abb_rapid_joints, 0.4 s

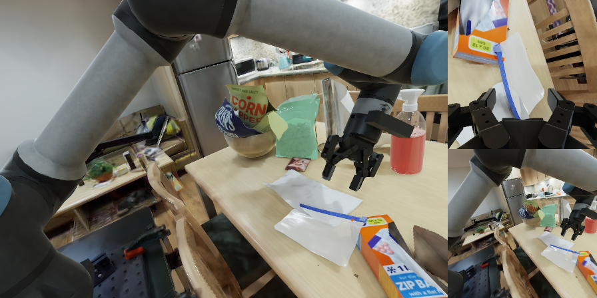R joints -195 -34 62 -78 -100 100, 624 -77 121, -65 -1 -76, -71 37 60, 68. Camera 229 -387 457, 35 86 -38, 86 -46 -24
MoveAbsJ [-195.2,-34.1,61.7,-78.3,-100.1,99.7], vmax, fine, tool0;
g_MoveTo 68.2;

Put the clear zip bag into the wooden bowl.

MoveAbsJ [-195.7,-33.3,64.7,-82.4,-99.8,99.5], vmax, fine, tool0;
g_MoveTo 45.0;
